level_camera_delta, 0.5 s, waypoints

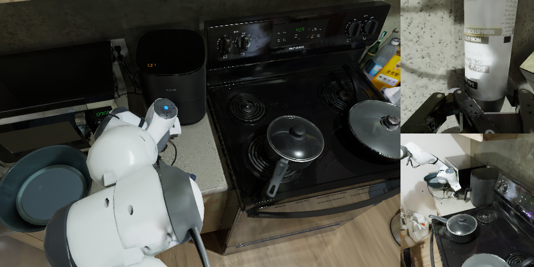R -212 857 547, -34 92 22, -81 -40 42, 53. Camera 887, 0 82 58, 100 0 0

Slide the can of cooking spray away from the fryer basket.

R488489478499452493460
